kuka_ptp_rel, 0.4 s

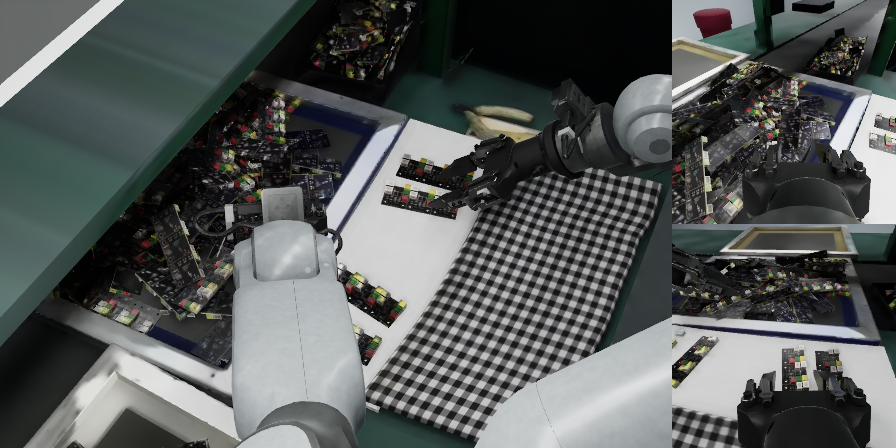R joints 82 -71 -154 120 14 -31 3, 380 -191 43, 75 16 -64, 21 -98 0, 54. L joints 5 -52 64 -85 -60 12 1, 533 -42 76, 45 -69 -57, -83 -55 2, 49. Camera 149 550 889, 30 -56 -77, -88 -47 0

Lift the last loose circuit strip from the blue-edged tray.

R: GRIP(53.9)
L: PTP_REL {A1 -0.55, A2 -6.18, A3 -0.47, A4 10.39, A5 3.65, A6 -3.80, A7 8.18}
L: GRIP(49.7)
